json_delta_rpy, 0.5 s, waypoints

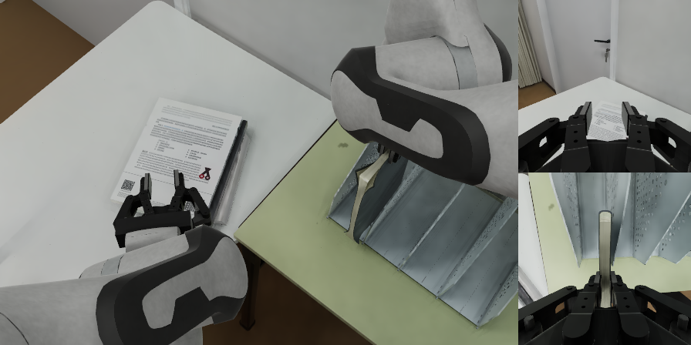R 481 -245 266, -5 -4 -100, -73 -68 6, 9. L 460 104 263, 96 3 -27, 3 -100 0, 35. Camera 50 4 985, 50 -5 -87, -11 -99 0

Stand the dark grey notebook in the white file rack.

{"right": {"position": {"x": 48.1, "y": -26.7, "z": -27.1}, "rotation": {"roll": 0.2, "pitch": -0.5, "yaw": 1.5}, "grip": 0.00}, "left": {"position": {"x": -0.6, "y": -0.1, "z": 0.2}, "rotation": {"roll": 0.1, "pitch": 0.0, "yaw": -0.1}}}
